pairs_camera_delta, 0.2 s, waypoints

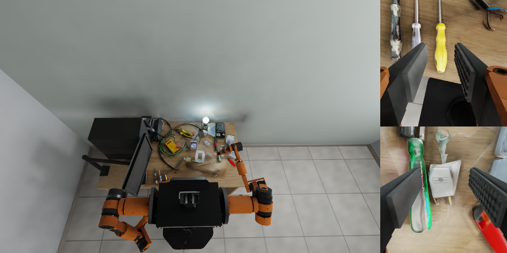R 302 254 1593, 1 28 96, 99 -13 3, 51. L -202 442 1405, -11 12 99, 97 -20 13, 30. Camera 1530, 1 -52 -86

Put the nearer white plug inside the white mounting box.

R: position x=+0 y=+0 z=+0 grip=+1 | L: position x=-1 y=+3 z=+2 rotation rx=+0.2 ry=-0.1 rz=+0.0 grip=+2
